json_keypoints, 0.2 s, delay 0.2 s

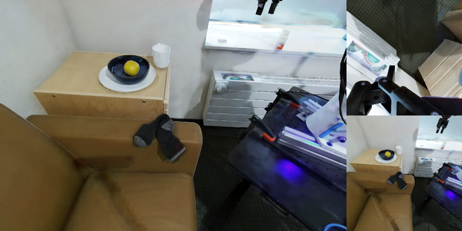R 402 -159 246, -6 8 -99, 13 99 7, 84. Camera 120 630 427, 47 -51 -72, -69 -72 6
{"arm": {"points": [409.0, -168.9, 365.5, 395.0, -210.6, 242.3, 408.5, -108.0, 249.8]}}

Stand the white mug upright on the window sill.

{"arm": {"points": [426.9, -149.7, 357.1, 416.9, -172.6, 235.5, 428.3, -109.8, 239.6]}}
